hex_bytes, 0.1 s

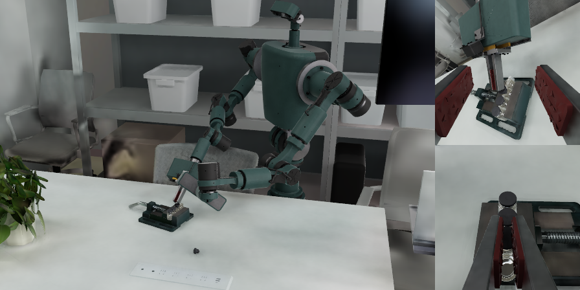R -139 787 1605, -38 64 -67, -87 0 50, 5. L -67 704 1516, -15 35 92, 81 58 -8, 44. Camera 870, 0 34 94, 100 0 0

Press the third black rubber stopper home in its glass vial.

8018188058018047F2F6D8008008008008008007D3
